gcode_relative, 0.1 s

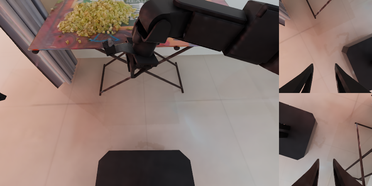R 481 48 122, -10 35 -93, 95 33 2, 25. L 420 495 88, 35 -16 -92, -40 -91 0, 40. Base. Camera 220 25 441, 50 0 -87, -1 -100 -1

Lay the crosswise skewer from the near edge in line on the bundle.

T1 G91 G1 X1.2 Y-0.7 Z-4.9 A-0.3 B0.0 C-0.3 S25.2
T2 G91 G1 X0.0 Y0.0 Z0.0 A0.0 B0.0 C0.0 S39.7
